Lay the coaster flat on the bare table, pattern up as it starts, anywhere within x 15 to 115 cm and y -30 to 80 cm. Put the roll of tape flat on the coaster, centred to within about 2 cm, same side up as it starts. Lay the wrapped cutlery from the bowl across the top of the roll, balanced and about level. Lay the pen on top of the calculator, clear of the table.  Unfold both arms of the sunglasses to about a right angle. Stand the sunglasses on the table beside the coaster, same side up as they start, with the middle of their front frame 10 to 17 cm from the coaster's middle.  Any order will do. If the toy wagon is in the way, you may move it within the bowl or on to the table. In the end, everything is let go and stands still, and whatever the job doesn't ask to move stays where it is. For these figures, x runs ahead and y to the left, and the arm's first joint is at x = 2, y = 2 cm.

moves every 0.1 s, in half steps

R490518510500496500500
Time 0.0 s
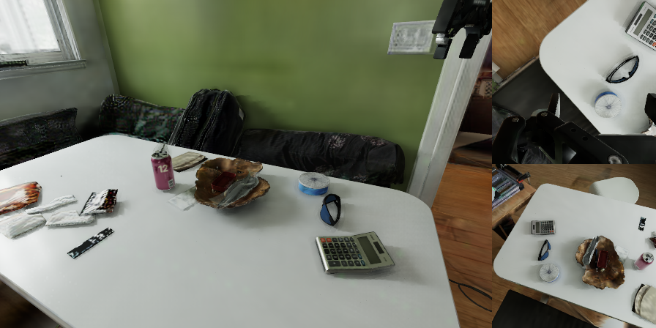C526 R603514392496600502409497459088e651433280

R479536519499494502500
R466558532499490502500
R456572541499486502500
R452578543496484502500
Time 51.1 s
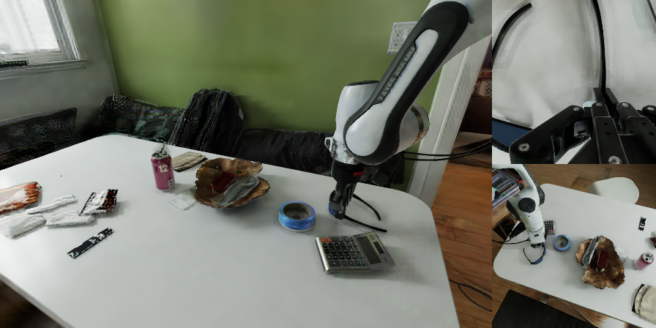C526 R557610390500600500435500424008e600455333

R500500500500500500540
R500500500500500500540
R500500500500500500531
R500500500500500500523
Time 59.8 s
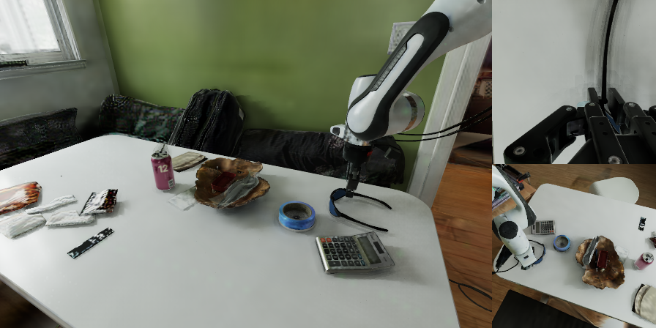C526 R574610417500600500465500406018e609460346

R500502500500500500520
R500502500500500500511
hold
hold
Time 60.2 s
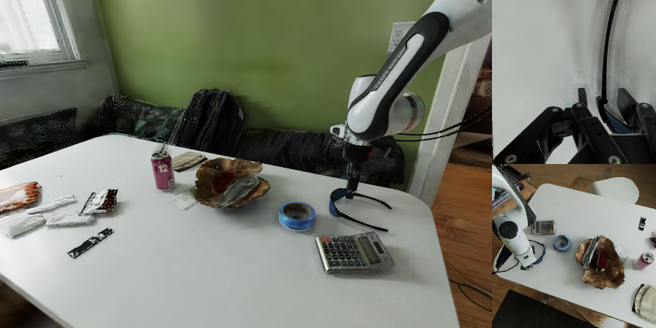C526 R574610417500600500465500406038e609460346

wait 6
R500476500
R500450500
R487412500500496500500
R477378497500494500500
R451388494501478498500
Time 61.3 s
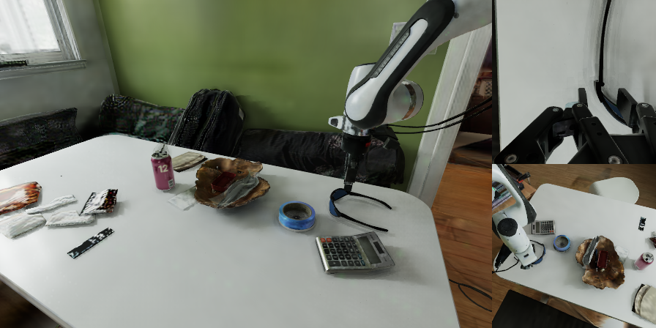C526 R571601418499600499466499406038e610457343

R434414490501464498500
R445450488501466498500
R438478491501462498522
R433490494501460498522
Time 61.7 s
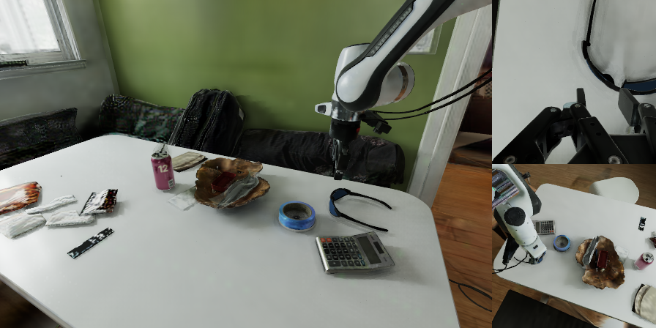C526 R562593417499600500480500402041e610453339

R438494501501464498519
R427496504501462498510
R420498507500458497500
R428500509500462497500
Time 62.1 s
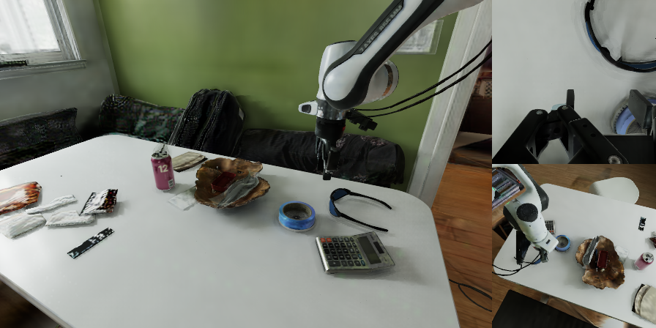C526 R549591415499600499502499400060e607456339

R423502509501460498500
R417502510501458498500
R427502510501462498500
R421500511501460498500
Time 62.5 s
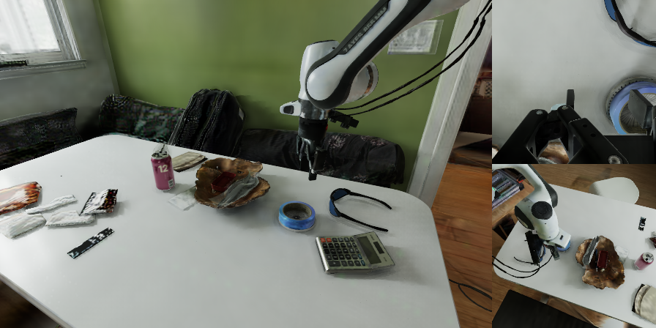C526 R538591415499600499521499402060e603459341

R416500511503458497500
R426500512503464497500
R419500511503462500500
R413500512503458500500
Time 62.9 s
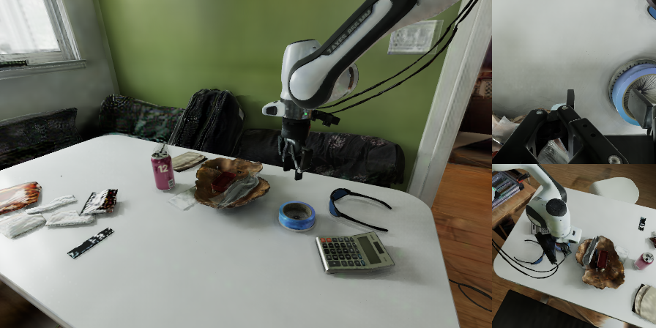C526 R526590414500600499540500408060e600464343

R425500513501462498500
R419500514501460498500
R412500513501458498500
R420500515503464500500
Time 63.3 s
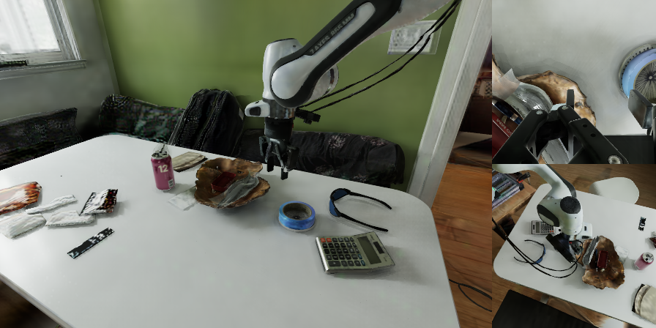C526 R515590414500600499557499418060e595470344

R415500516503462500500
R410500515503458500500
R420500515503464500500
R416508517503460500500
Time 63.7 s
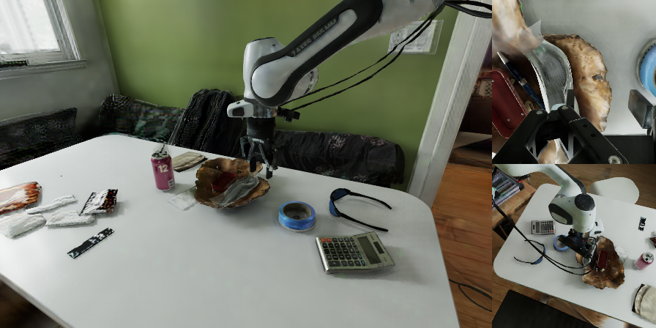C526 R503589413500600499572499430060e590477346

R415516516503456500500
R434516518503466500500
R448532519502478501500
R464544519502488501500
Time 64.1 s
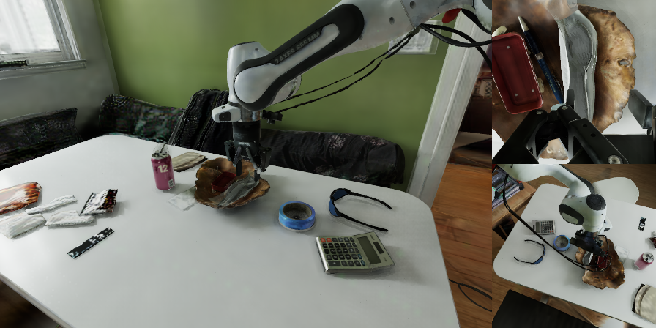C526 R495592413501600499582499443060e586486346

R471548520502492501500
R475544518504494501500
R480536515
R484528513
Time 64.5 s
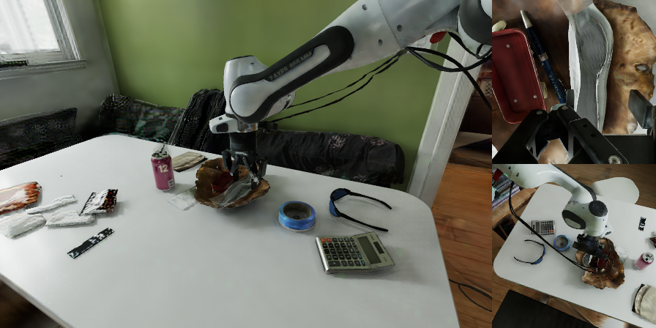C526 R493599413501600498583498445060e584493347

R489522514
R490518515
R490516515
R490518515
